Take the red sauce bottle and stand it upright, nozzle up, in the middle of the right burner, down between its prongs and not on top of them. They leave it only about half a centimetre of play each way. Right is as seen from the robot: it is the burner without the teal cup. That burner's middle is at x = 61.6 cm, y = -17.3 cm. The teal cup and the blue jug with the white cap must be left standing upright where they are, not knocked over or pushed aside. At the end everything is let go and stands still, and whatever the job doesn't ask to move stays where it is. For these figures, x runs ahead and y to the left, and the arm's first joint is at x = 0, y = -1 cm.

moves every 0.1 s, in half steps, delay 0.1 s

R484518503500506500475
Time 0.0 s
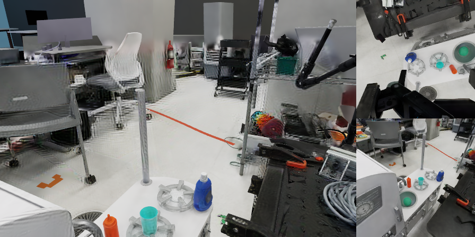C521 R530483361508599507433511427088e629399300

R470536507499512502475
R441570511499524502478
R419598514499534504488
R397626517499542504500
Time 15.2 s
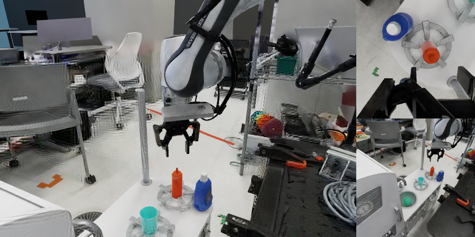C521 R500599423500600499404500473061e565452371

R497502501
hold
hold
hold
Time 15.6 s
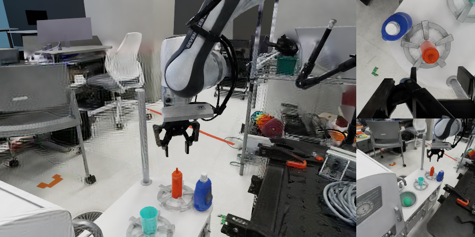C521 R500599423500600500404500473061e565452371

hold
hold
hold
hold
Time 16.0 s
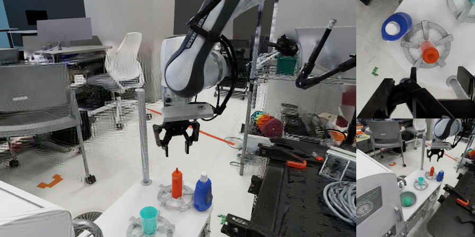C521 R500599423500600500404500473061e565452371

hold
hold
hold
hold
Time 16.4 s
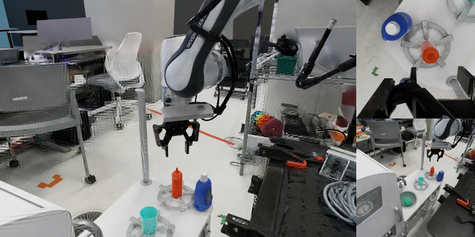C521 R500599423500600500404500473061e565452371

hold
hold
hold
hold
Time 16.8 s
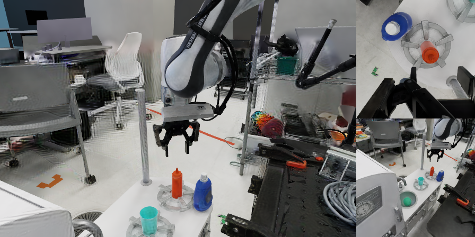C521 R500599423500600500404500473061e565452371

done
